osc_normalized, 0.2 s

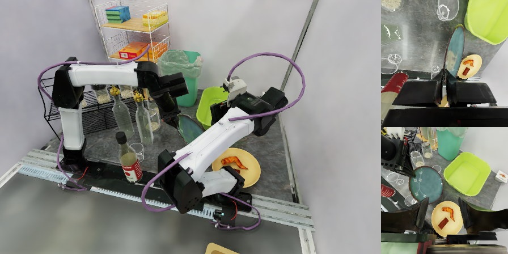R 168 -255 254, 74 57 -36, 64 -76 11, 83. L 181 -74 176, 44 -12 -89, 33 -90 29, 4. Camera -359 -259 682, 72 17 -68, 23 -97 0

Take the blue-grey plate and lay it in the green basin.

[0.004, -0.018, 0.018, -0.045, 0.013, -0.041, -0.03, -0.027, 0.022, 0.085, -0.024, 0.028, -0.029, 1.00]
